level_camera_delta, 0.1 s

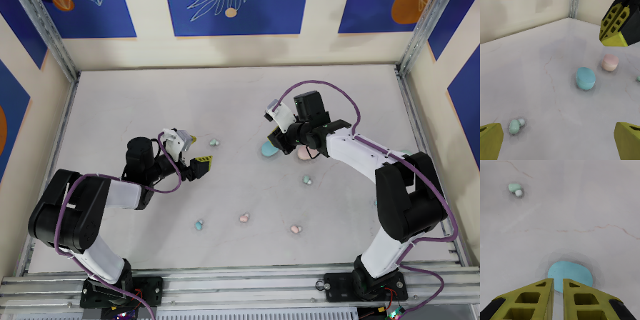R 82 845 576, -53 71 46, 64 -2 76, 6. L -120 840 527, 78 24 57, 60 -9 -79, 76. Camera 959, -1 86 51, 100 2 0

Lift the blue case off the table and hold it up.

R500500500500500500497 L500500500500500500499
